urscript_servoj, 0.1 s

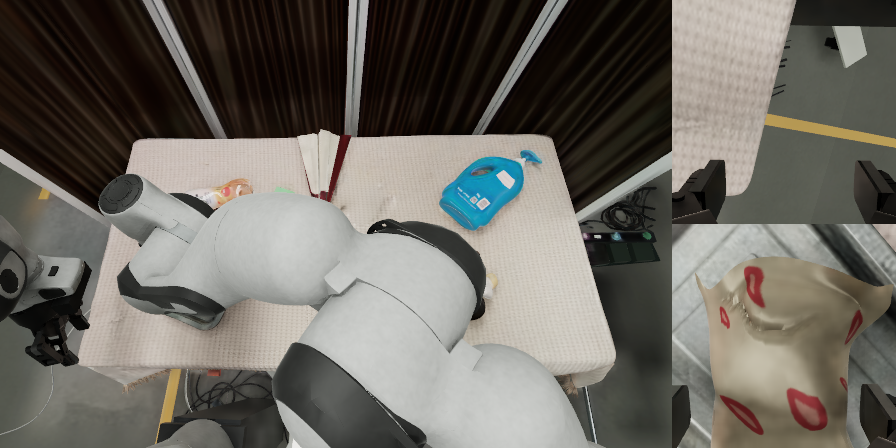R joints 39 44 19 -94 -19 136 82, 398 308 53, 1 0 -100, -87 -49 -1, 85. L joints 20 -10 20 -156 20 123 54, 204 477 135, -42 -5 -91, -87 -27 41, 66. Camera 161 -16 842, 39 1 -92, 4 -100 0
servoj([0.6724, 0.7695, 0.3283, -1.6471, -0.3303, 2.3649, 1.4229]) # right
rq_move(1) # right
servoj([0.3577, -0.1661, 0.3488, -2.7149, 0.3437, 2.1550, 0.9434]) # left
rq_move(58) # left

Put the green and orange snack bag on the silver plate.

servoj([0.6346, 0.6456, 0.3759, -1.6742, -0.2846, 2.2635, 1.3948]) # right
rq_move(0) # right
rq_move(57) # left
